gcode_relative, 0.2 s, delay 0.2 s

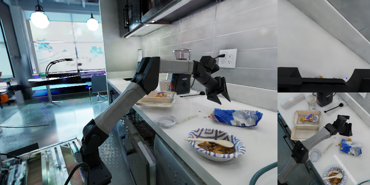R 621 -169 62, 72 -34 -60, 4 -85 52, 43. Camera -103 -444 283, 58 78 -23, 80 -60 -4

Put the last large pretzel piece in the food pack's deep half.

G91 G1 X0.1 Y-0.2 Z-1.5 A0.0 B0.5 C0.3 S43.7
